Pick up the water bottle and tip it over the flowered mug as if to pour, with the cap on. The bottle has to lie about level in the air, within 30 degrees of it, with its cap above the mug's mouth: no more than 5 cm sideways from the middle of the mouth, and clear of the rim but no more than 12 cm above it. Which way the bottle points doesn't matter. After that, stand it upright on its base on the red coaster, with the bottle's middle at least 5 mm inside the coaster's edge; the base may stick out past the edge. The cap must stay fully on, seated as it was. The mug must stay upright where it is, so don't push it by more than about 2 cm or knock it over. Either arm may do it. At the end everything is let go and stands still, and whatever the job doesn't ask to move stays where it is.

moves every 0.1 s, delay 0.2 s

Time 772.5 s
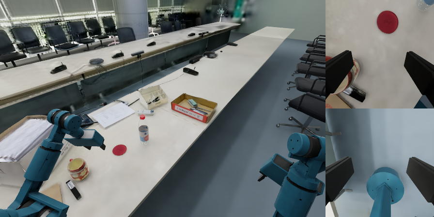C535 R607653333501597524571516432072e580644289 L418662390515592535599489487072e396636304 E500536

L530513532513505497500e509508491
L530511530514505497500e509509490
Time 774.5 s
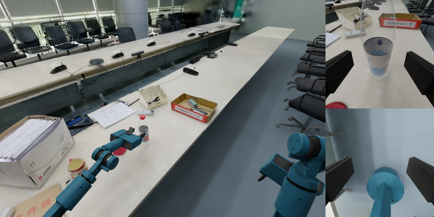C535 R607653333501597524571516432072e580644289 L466667424544537582588500453072e409647290 E500536

hold
L502503504
L504507509
L504508511
L503507510
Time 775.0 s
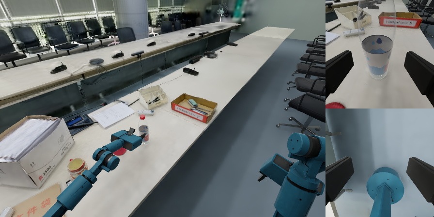C535 R607653333501597524571516432072e580644289 L467669425544538582588500453072e410647291 E500536

L502506508e496494509
L504504509e497493511
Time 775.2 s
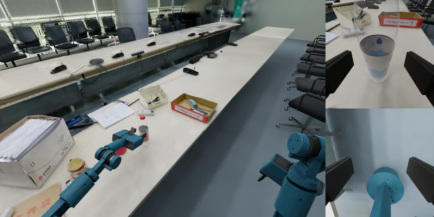C535 R607653333501597524571516432072e580644289 L467670427544537582588500453072e411645293 E500536

L505505510
L505505511
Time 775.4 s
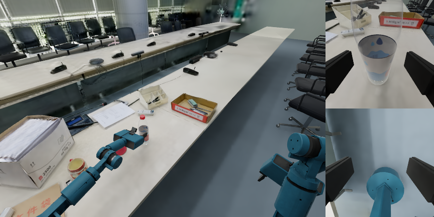C535 R607653333501597524571516432072e580644289 L468672429544537582588499453072e410644295 E500536

L506504512
L506504512
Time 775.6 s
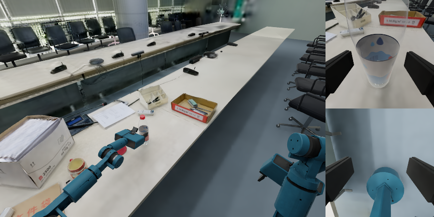C535 R607653333501597524571516432072e580644289 L469673431544537582588500453072e411642297 E500536

L506504511
L506503510
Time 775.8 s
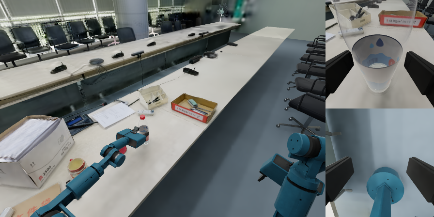C535 R607653333501597524571516432072e580644289 L471674434544537582588499453072e413640300 E500536

L505503508
L503502506
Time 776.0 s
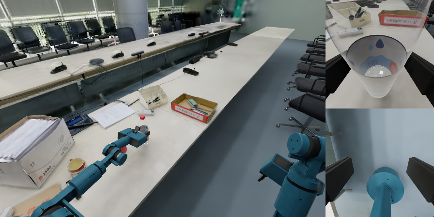C535 R607653333501597524571516432072e580644289 L472675436544537582588499453072e415638302 E500536

L502501505
L501500503500501501495
